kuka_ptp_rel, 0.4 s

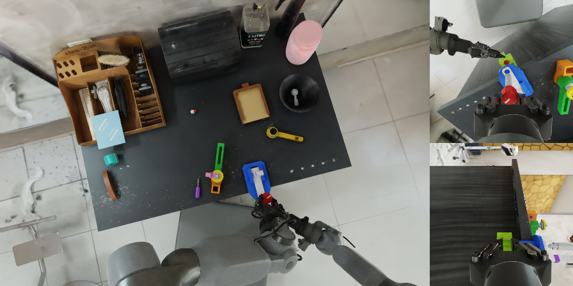R joints -15 25 -81 92 -49 8 55, 359 -84 -74, 38 92 -1, -3 3 100, 18. L joints 102 89 -88 -114 -14 2 52, 388 -70 118, 39 -3 -92, 12 99 2, 35. Camera 421 114 1150, 12 1 -99, 14 -99 1

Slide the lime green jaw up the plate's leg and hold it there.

R: PTP_REL {A1 0.58, A2 -0.99, A3 0.14, A4 1.36, A5 0.01, A6 0.29, A7 -0.70}
R: GRIP(3.7)
L: GRIP(20.6)
